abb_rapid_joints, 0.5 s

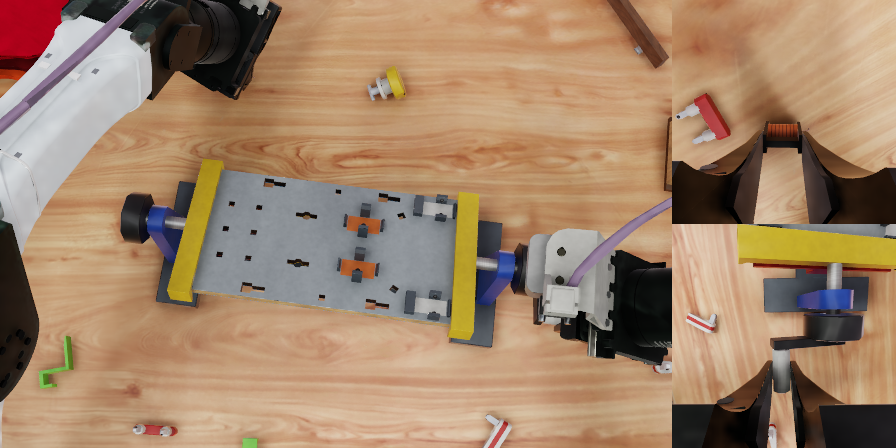R joints 8 74 52 -56 -38 -70, 222 -196 120, 8 63 -77, 99 -14 -1, 13. L joints -20 132 105 -32 6 12, 504 112 34, 44 -27 -86, -54 -84 -1, 29. Camera 148 -1 755, 24 0 -97, 0 -100 0
T_ROB_R: MoveAbsJ [8.2,73.8,52.3,-56.2,-38.1,-69.8], vmax, fine, tool0;
T_ROB_R: g_MoveTo 13.4;
T_ROB_L: MoveAbsJ [-20.0,132.1,105.4,-32.1,6.3,11.6], vmax, fine, tool0;
T_ROB_L: g_MoveTo 29.4;

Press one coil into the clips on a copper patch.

T_ROB_R: MoveAbsJ [8.2,73.2,49.0,-52.6,-38.4,-69.8], vmax, fine, tool0;
T_ROB_R: g_MoveTo 6.6;
T_ROB_L: g_MoveTo 0.0;
